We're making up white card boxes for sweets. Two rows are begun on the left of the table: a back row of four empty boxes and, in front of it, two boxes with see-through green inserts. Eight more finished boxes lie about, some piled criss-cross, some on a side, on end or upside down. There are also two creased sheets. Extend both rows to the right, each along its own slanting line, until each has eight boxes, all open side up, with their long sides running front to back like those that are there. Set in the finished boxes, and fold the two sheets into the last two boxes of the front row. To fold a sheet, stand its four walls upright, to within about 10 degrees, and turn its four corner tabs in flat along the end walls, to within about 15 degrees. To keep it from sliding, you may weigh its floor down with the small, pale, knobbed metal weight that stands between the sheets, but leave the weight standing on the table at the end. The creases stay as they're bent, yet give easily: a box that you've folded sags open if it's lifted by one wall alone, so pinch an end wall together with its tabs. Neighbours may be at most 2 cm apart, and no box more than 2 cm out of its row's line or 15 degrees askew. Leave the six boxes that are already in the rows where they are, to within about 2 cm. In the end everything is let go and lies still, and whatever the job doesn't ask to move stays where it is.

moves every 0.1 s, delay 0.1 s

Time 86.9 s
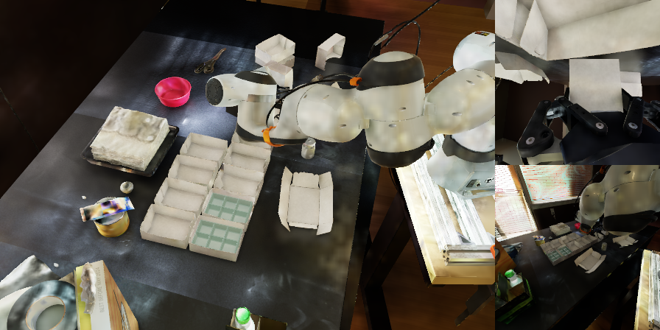C549 R526711516553549569420501560084e571630393

R487514505500497501490e495503511
R488513505500497501490e495502510
R488513504499497501490
R488513503499497501490
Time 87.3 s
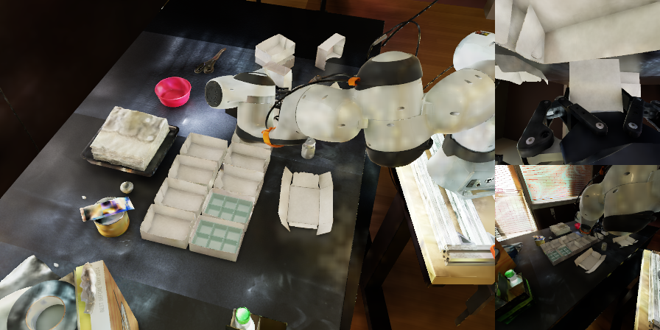C549 R526712516553548570420500560084e570630394

R488512503498497501490
R490510503
R493507502
R497503501
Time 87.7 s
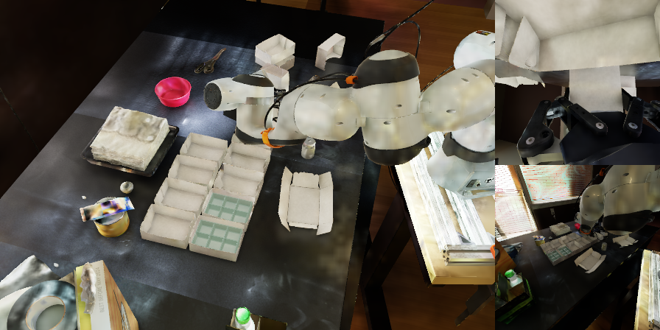C549 R523714517551549570419500558084e569631396

R499501500
hold
hold
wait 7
R501499499500500500514
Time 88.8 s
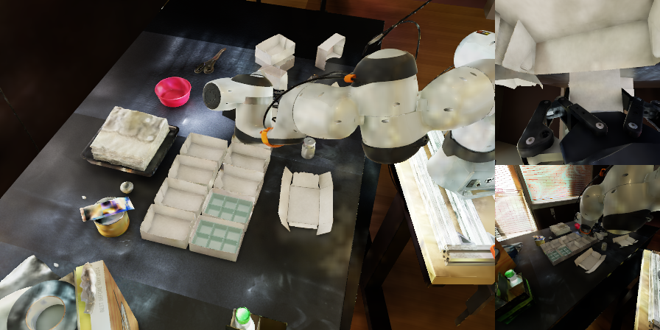C549 R522715517551550570419501558084e569631397

R502499499500500500505
R502499499500500500505
hold
R500498497
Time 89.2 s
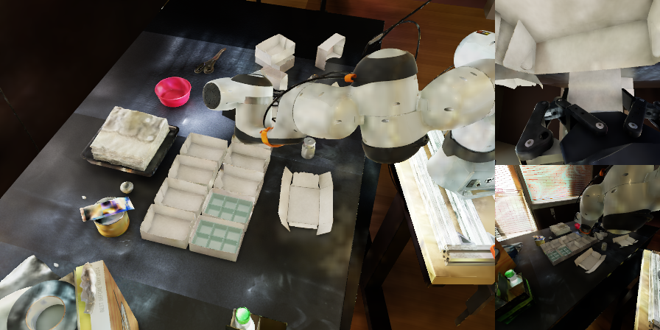C549 R522715517551550570419501558089e569630397

R498496495e500492500
R492491488e501489499
R488488482
R485484476
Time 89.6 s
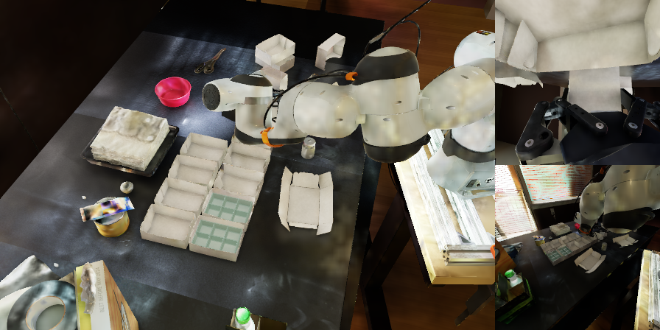C549 R521714516550549571418500557089e569629396

R484482473
R486481476
R488480481
R494468490499502501500
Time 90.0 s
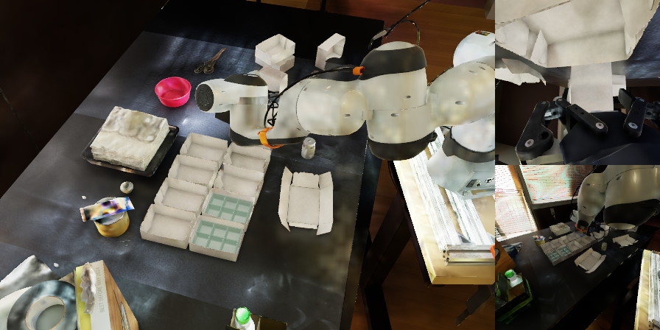C549 R517710508549551571417500556089e571625394

R498457497497502502500
R507456504487502508490
R515460507478502513490
R521475509468502519488
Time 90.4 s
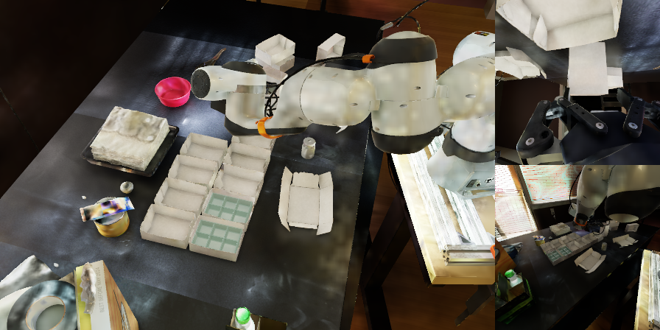C549 R515699508547555569418498557082e572617394

R523489509462501523500
R523498509459500526491
R521502508459500528495
R518502506458499529491
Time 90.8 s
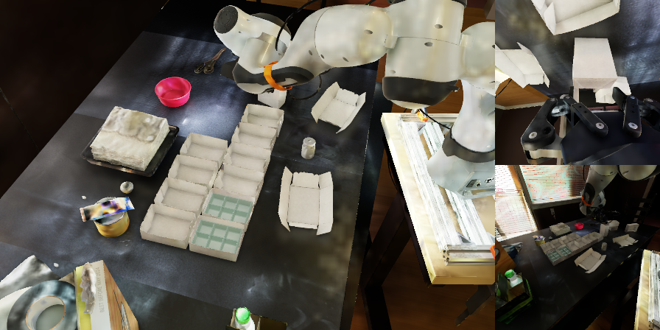C549 R522694513534582546419501559070e577595403

R515501504459499530495e543426586
R513497505459499531490
R511494506460499532495
R511491509461500532490
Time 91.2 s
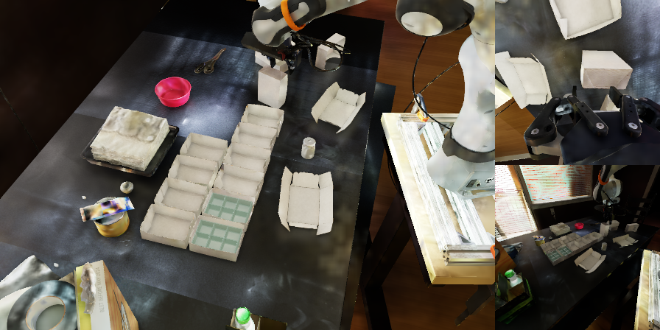C549 R529697516511599509419503559060e586577426

R513491510462500531495
R513492511462500529491
R512494514463500528495
R510497517464500528489
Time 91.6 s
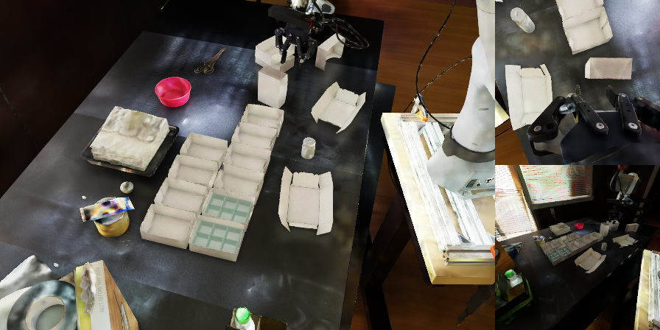C549 R536694518481594470419502558050e597570447

R510501521465500527495
R508515522469500523490
R506529522474499520495
R500538517482499513492
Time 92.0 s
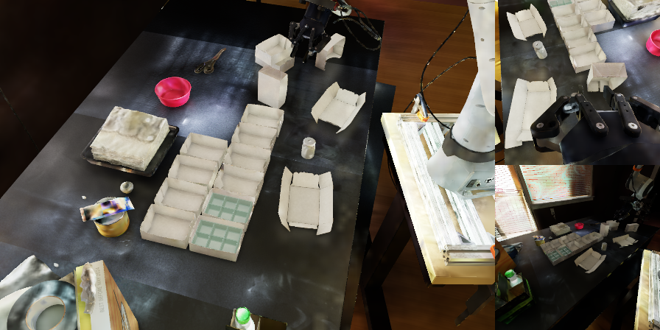C549 R541690521458569442419500559039e600576464

R496541512489499507500
R493532509494499503500
R492520507497499502500
R494511508
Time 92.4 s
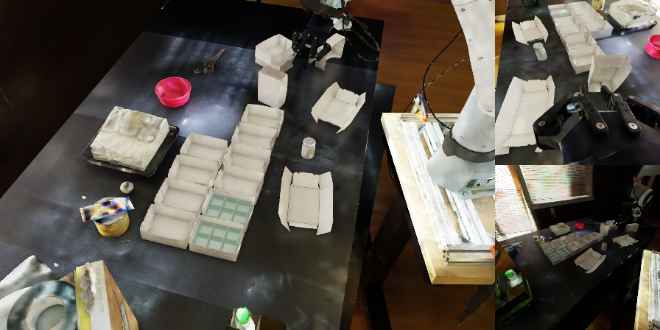C549 R542698523453559434419500558034e597585475

R496508508
R499508508
R500509507
R502510507
